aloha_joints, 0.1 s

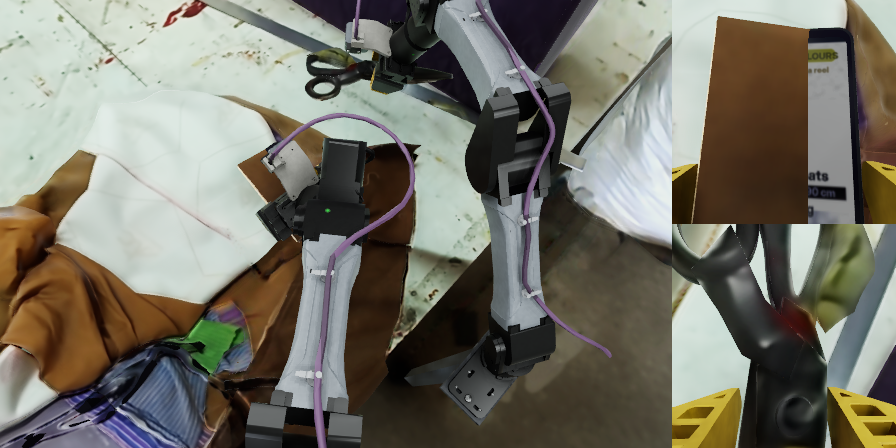R joints -30 140 134 -65 -22 -70, 504 -453 107, 45 17 -87, 64 -75 18, 44. L joints -51 134 117 -39 -32 -38, 426 -163 111, 70 -3 -71, -6 -100 -1, 86. Camera 152 3 759, 26 -26 -93, -71 -71 0
[-0.898, 2.342, 2.037, -0.685, -0.555, -0.667, 0.93, -0.532, 2.443, 2.338, -1.131, -0.389, -1.217, 0.47]

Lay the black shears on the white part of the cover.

[-0.878, 2.232, 1.888, -0.633, -0.551, -0.650, 0.64, -0.502, 2.359, 2.238, -1.087, -0.380, -1.171, 0.16]
